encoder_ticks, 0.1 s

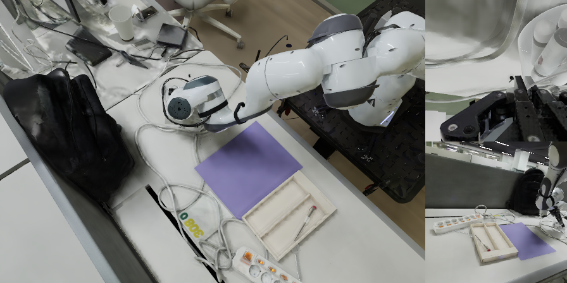R joints -8 62 -36 -86 -15 133 120, 466 -527 68, -44 -54 -72, 69 -72 11, 7. Camera 847 67 1041, -29 -33 -90, -76 65 1
1957,2758,1635,1074,1879,3559,3412,7

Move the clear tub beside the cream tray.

1963,2726,1630,1054,1877,3551,3399,0
